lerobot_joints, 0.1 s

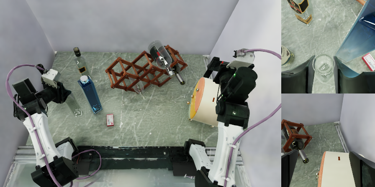R joints -13 49 77 -35 0 0, 262 -365 423, 97 -22 -11, -22 -98 -1, 87. L joints 31 50 52 -42 49 29, 253 321 241, 83 -38 -40, -40 -91 3, 29. Camera -191 -10 947, 52 -4 -85, 0 -100 4
{"right_j1.pos": -12.7, "right_j2.pos": 49.1, "right_j3.pos": 77.4, "right_j4.pos": -35.1, "right_j5.pos": 0.1, "right_j6.pos": -0.4, "right_grip.pos": 100, "left_j1.pos": 30.8, "left_j2.pos": 49.5, "left_j3.pos": 52.2, "left_j4.pos": -41.6, "left_j5.pos": 48.5, "left_j6.pos": 29.0, "left_grip.pos": 34}

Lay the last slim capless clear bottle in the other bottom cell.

{"right_j1.pos": -12.7, "right_j2.pos": 49.1, "right_j3.pos": 77.4, "right_j4.pos": -35.1, "right_j5.pos": 0.1, "right_j6.pos": -0.4, "right_grip.pos": 100, "left_j1.pos": 27.9, "left_j2.pos": 50.1, "left_j3.pos": 68.5, "left_j4.pos": -57.5, "left_j5.pos": 49.8, "left_j6.pos": 33.2, "left_grip.pos": 0}
